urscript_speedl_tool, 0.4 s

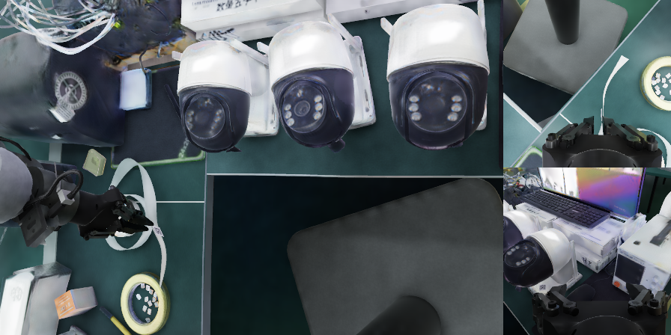R 125 504 129, -52 60 61, 76 1 65, 89. L -538 596 -43, 5 97 -23, -77 -11 -63, 14. Camera 693, -48 87 7, 87 49 0

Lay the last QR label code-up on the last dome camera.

speedl(in_tool([0.000, 0.000, 0.000, 0.00, 0.00, 0.00]), a=5) # right
rq_move(0) # right
speedl(in_tool([-0.001, 0.002, 0.001, -0.01, 0.00, 0.00]), a=5) # left
rq_move(213) # left
